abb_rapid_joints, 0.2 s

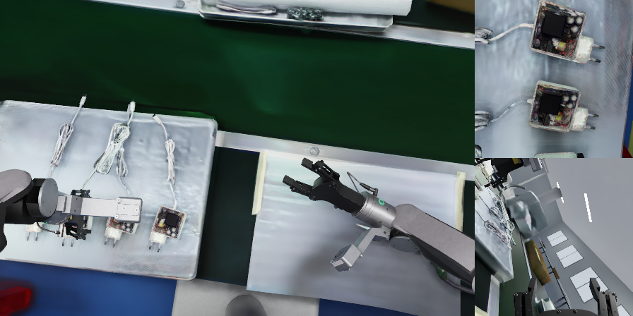R joints 50 53 -107 -86 -33 -34 -57, 355 -43 159, 31 92 22, 32 -33 89, 70. L joints -20 105 54 -126 -14 28 -51, 222 378 79, -1 0 -100, -100 -9 1, 59. Camera 193 56 981, 21 3 -98, 13 -99 0
T_ROB_R: MoveAbsJ [50.4,53.2,-106.9,-86.4,-33.1,-34.5,-57.5], vmax, fine, tool0;
T_ROB_R: g_MoveTo 70.0;
T_ROB_L: MoveAbsJ [-20.0,104.6,53.7,-126.4,-14.0,27.8,-50.6], vmax, fine, tool0;
T_ROB_L: g_MoveTo 59.1;

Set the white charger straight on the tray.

T_ROB_R: g_MoveTo 70.4;
T_ROB_L: MoveAbsJ [-24.2,109.1,48.7,-128.2,-18.4,28.2,-57.2], vmax, fine, tool0;
T_ROB_L: g_MoveTo 18.8;
